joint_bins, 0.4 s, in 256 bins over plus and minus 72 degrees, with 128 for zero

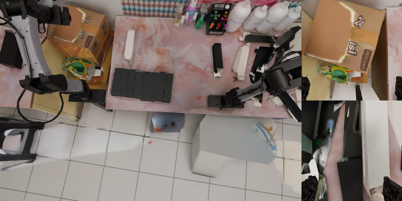R joints -70 93 63 -41 -23 -48, 184 -707 111, 47 -15 -87, -31 -95 -1, 71. L joints 12 76 99 -84 5 11, 273 444 329, 50 2 -87, -1 -100 -2, 94. Camera -204 20 987, 19 1 -98, 5 -100 0

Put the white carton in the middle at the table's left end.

123 143 133 136 127 123 195 128 128 128 128 128 128 255
